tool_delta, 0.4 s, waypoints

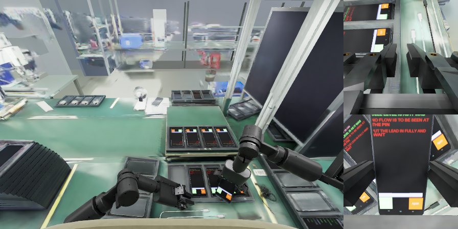R 279 696 334, 9 98 15, 81 1 -58, 74. L 85 697 268, 71 70 6, 2 6 -100, 16. Base. Camera 753, 0 61 80, 100 0 0

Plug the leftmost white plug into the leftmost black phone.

R500500500500500500489 L536532557497500493502 B500500500
